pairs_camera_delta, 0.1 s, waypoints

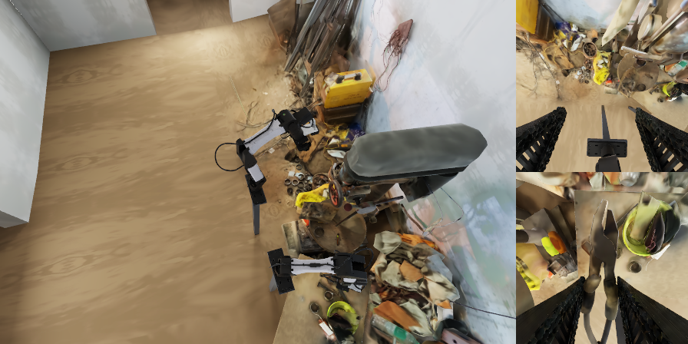R 487 636 1460, 20 50 85, -32 85 -42, 46. L 235 -154 1308, 45 33 83, 29 83 -48, 94. Camera 1599, 0 -50 -87

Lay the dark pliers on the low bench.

R: position x=-11 y=+32 z=-11 rotation rx=-1.2 ry=+4.8 rz=+5.0 grip=-46
